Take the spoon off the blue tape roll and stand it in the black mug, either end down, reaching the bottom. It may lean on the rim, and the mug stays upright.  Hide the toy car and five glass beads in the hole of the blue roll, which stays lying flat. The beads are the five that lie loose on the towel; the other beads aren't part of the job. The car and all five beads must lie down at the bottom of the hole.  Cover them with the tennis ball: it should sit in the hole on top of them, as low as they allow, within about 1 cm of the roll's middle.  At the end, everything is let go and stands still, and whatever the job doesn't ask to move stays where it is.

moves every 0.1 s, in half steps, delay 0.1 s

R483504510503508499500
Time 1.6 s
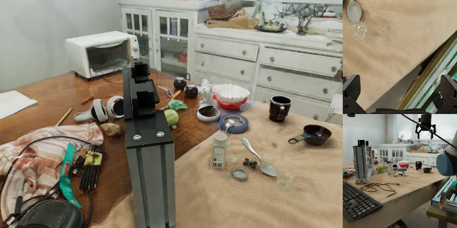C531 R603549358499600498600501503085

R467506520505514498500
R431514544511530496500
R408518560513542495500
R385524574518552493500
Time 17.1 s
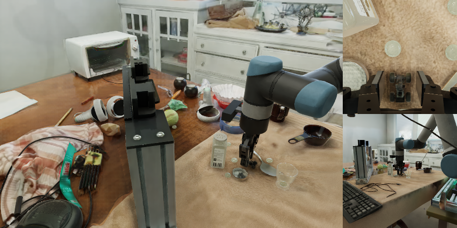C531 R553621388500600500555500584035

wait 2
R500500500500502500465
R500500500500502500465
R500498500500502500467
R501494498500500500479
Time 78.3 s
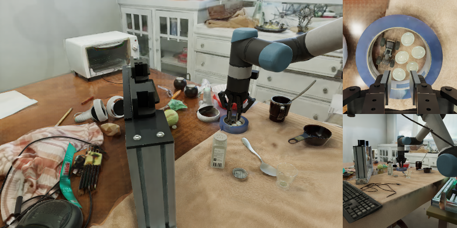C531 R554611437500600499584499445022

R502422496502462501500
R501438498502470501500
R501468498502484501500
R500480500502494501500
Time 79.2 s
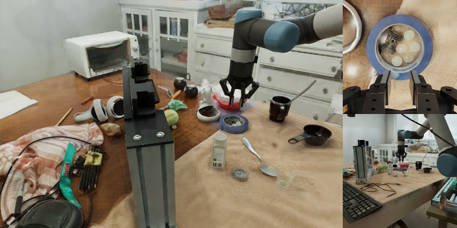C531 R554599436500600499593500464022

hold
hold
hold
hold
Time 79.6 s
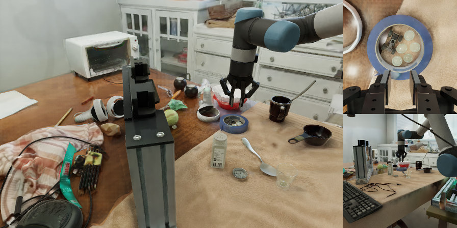C531 R554599436500600500593500464022

R476500505505486504540
R453500508508474506540
R406502515516446514540
R376504520521430516540
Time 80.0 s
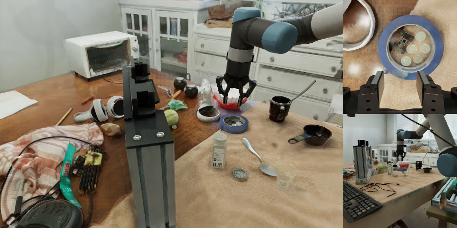C531 R547598437496600504597505477049

R347508525526414520536
R343510525526412520524
R341510524525410522511
R342510522525410522500
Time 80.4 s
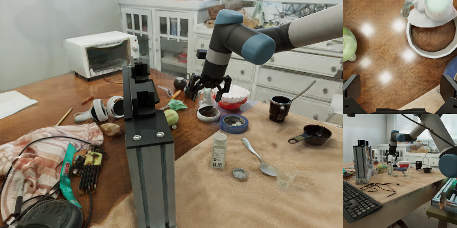C531 R523598441480597514595516526085

R359512519524420519500
R376514518521430516500
R416520511513452510500
R444524508508468506500
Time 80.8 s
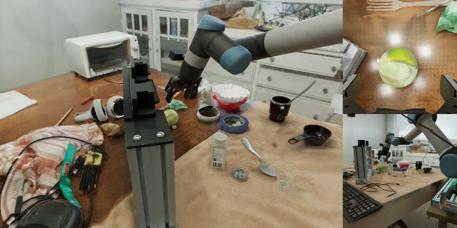C531 R499599445462592514570518569085

R476522500503488503500
R489514500
R497508497
R499508497
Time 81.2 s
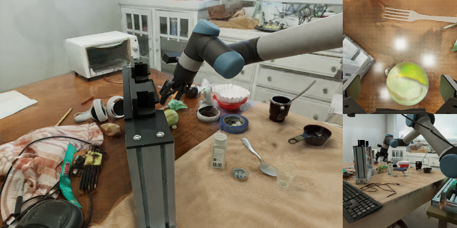C531 R494601446459590513563518576085

R499508497
R498506499
R498504499
hold
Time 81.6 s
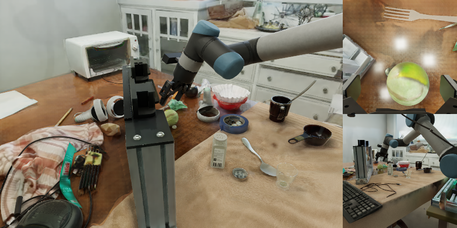C531 R494601446459590513563518576085

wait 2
R501518498
R503534497
R503558497
R503570497
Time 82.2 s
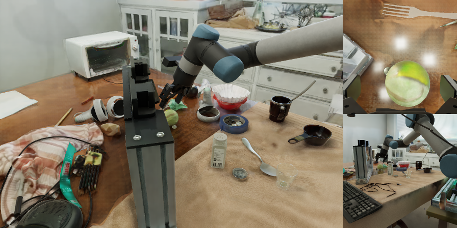C531 R494605445459590512563518576085

R503564499
R502550501
R502534501
R502530501
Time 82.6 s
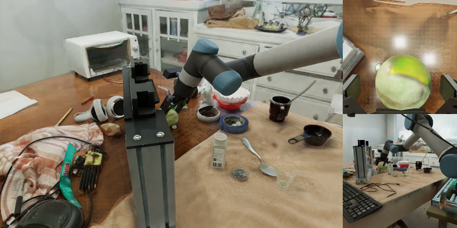C531 R494615445459590512563518576085

R502516501
R502508501
hold
hold
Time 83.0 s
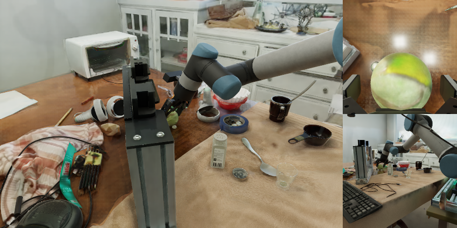C531 R494618445459590512563518576085

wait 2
R502500501500500500460
R502500501500500500460
R500498500500500500460
R500498500500500500460
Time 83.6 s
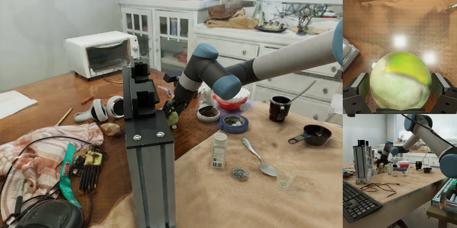C531 R494618445459590512562518576065

R506476496501500498460
R513456490501500498460
R553444460500500500460
R586448433
